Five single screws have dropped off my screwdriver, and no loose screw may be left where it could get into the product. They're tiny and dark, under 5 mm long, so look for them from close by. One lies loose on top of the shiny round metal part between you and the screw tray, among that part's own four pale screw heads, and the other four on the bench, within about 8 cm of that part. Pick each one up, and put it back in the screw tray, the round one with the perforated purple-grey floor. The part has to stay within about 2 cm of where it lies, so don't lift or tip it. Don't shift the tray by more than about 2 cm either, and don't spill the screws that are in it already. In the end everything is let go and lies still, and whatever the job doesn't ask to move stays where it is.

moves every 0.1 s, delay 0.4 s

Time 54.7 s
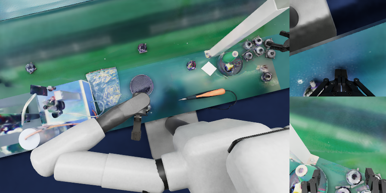C586 R649659327451558565581502559073e675662218 L498709238498598480401500511001e442607212

L501483507
L502482512
L500488510
L499495506
L500499502
hold
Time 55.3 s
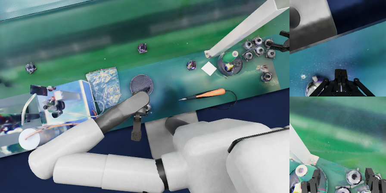C586 R649659327451558565581502559073e675662218 L499704238498598478401501511001e442606211

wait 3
L502497515
L504495530
L504495531
L504497531
L505498534
L506499536e517486534
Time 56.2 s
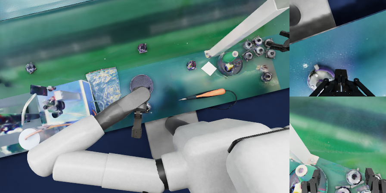C586 R649659327451558565581502559073e675662218 L500701243498598479401500511001e443604215

L506502536e519488533
L503503536
L504504531
L504504521
L504505516
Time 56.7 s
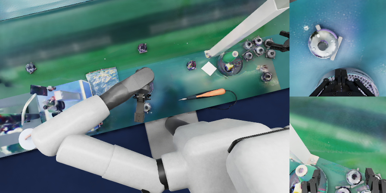C586 R649659327451558565581502559073e675662218 L502700260498598479401501511001e449599230

L503506514
L503506513e510498513
L502505510e509498511
L500503508
L500503507
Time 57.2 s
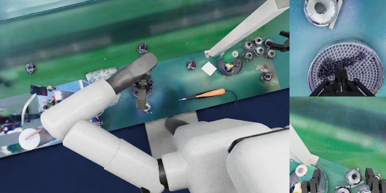C586 R649659327451558565581502559073e675662218 L504702273498598480401500511001e455598240

L501504506
L502504506
L502503506
L501503504
L501502502499500500514
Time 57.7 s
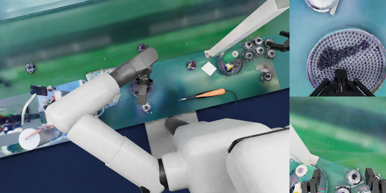C586 R649659327451558565581502559073e675662218 L505703278498598480401500511001e458598244

L501501500499500500507
hold
L499501498
L499501498
L500501498
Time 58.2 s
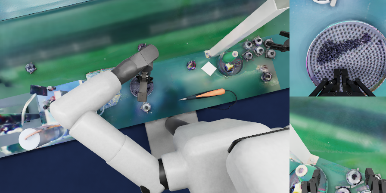C586 R649659327451558565581502559073e675662218 L505704281498598479401500511007e460599246

hold
hold
hold
hold
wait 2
L499480497
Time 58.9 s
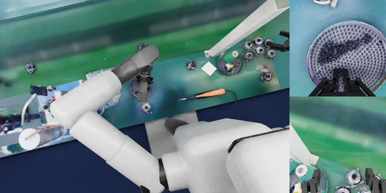C586 R649659327451558565581502559073e675662218 L505704280498598479401500511006e460598245

L499460495
L498451491500500500540
L497453484500500501540
L496458475500501501540
L496462470501501500537
L497474474500500500525
L498485482501500500513e500482482
L499491488e502485488
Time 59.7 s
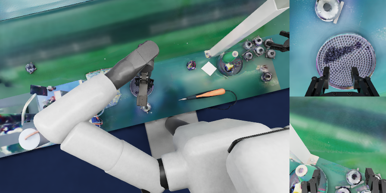C586 R649659327451558565581502559073e675662218 L505686273498597476401500510041e458587238

L498492491
L499494492
L499495493
L500495494
L500495495500500500500
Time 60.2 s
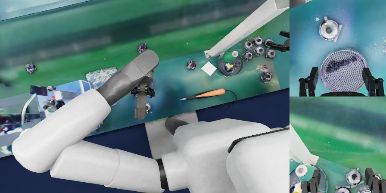C586 R649659327451558565581502559073e675662218 L504677262498597476401500511072e456578228

L499496495
L499496496
L500497498e503495499
Le503495501
hold
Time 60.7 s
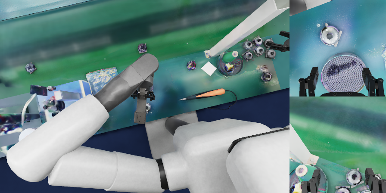C586 R649659327451558565581502559073e675662218 L504675259498597476401500511072e455577224

hold
hold
hold
hold
hold
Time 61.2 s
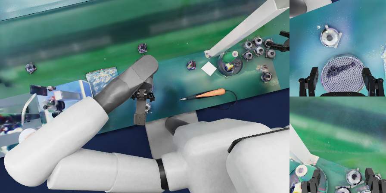C586 R649659327451558565581502559073e675662218 L503674257498597476401500511072e455576223

hold
hold
hold
hold
hold
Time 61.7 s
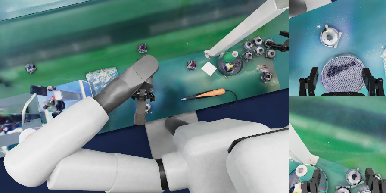C586 R649659327451558565581502559073e675662218 L503674258498597476401500511072e455576223

hold
hold
hold
hold
hold
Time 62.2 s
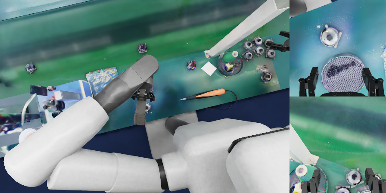C586 R649659327451558565581502559073e675662218 L503674258498597476401500511072e455576223

done
